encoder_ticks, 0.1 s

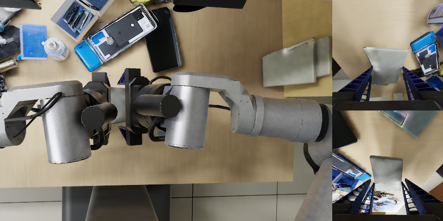R joints -68 -50 74 -120 -68 62 82, 271 -11 80, 1 30 -96, -100 -4 -2, 102. L joints -51 38 -56 -121 54 90 -84, 269 22 75, 6 -16 -98, 100 3 6, 91. Camera 286 6 859, -3 -16 -99, 2 -99 16
1278,1476,2886,688,1278,2749,2985,102,1472,2477,1416,672,2665,3072,1097,91

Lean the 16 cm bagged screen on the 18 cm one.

1284,1487,2894,701,1290,2742,2983,103,1472,2477,1416,672,2665,3072,1097,60
